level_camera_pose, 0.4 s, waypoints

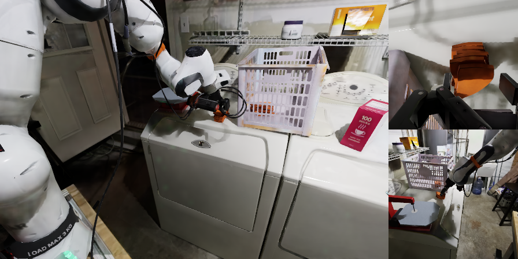R 99 399 814, 29 86 43, -82 0 57, 64. Camera 449, -2 52 85, 100 4 0
R525600453529586543418500557064

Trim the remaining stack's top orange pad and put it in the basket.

R525600454529585543418500557065
